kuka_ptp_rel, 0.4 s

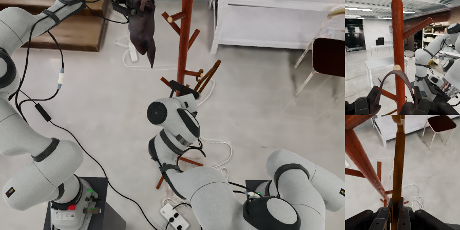R joints -31 -56 93 -138 31 135 67, 334 -43 1249, 49 -31 -82, -49 -87 4, 11. L joints -135 -65 93 -80 -17 92 90, 548 111 1567, -53 -83 -13, -84 54 -3, 62. Camera -234 25 2353, 43 -1 -90, 2 -100 2

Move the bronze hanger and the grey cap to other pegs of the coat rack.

R: PTP_REL {A1 -5.05, A2 -0.68, A3 3.91, A4 4.23, A5 0.27, A6 0.42, A7 0.84}
R: GRIP(0.0)
L: PTP_REL {A1 1.10, A2 1.86, A3 -1.35, A4 -7.22, A5 -1.78, A6 6.15, A7 0.86}
L: GRIP(23.2)
